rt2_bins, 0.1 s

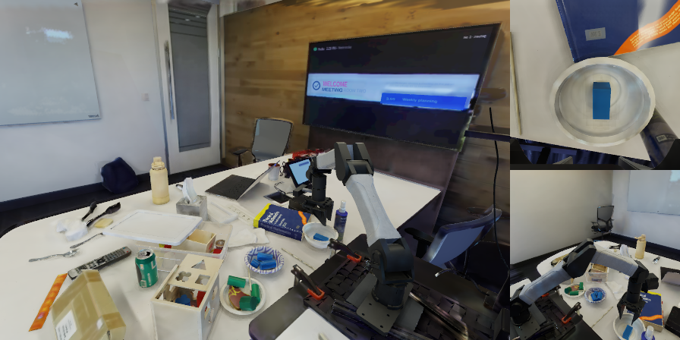R 331 -302 131, -8 -1 -100, 15 -99 0, 52. Camera -91 567 678, 66 -67 -34, -70 -71 4

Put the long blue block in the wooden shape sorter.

0 131 126 117 128 124 128 93
